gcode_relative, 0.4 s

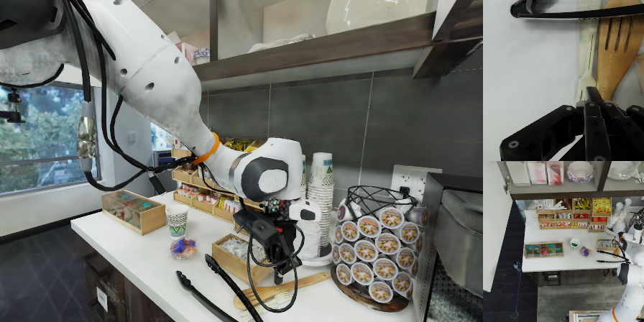R 630 -234 68, -3 -4 -100, 44 90 -4, 0. Camera 222 -412 435, 79 59 -16, 60 -80 2

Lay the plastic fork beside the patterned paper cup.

G91 G1 X1.0 Y-0.6 Z-0.8 A-0.1 B0.0 C-0.1 S0.2
